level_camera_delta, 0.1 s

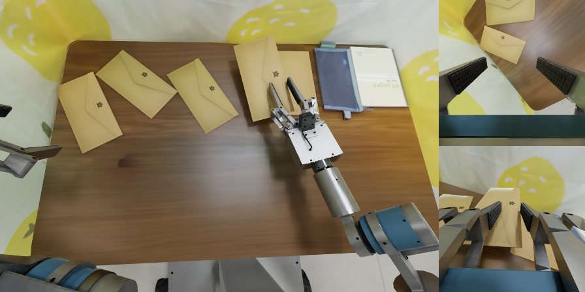R 179 451 276, -21 25 95, 95 -16 26, 38. L -299 355 116, -1 95 32, 77 21 -60, 93. Camera 529, 5 96 26, 100 -6 0

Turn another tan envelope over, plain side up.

R499496500502500496496 L500500500
